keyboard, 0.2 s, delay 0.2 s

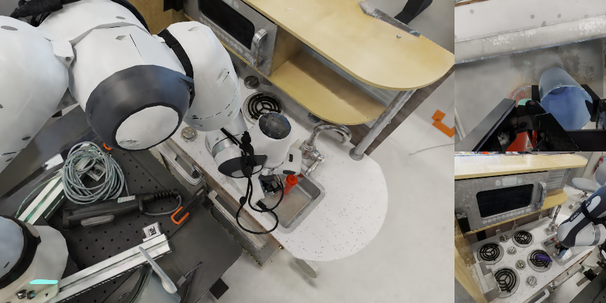R 97 924 340, -3 100 -2, -58 0 81, 47. Camera 899, 0 90 44, 100 0 0

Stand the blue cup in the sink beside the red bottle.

> x39
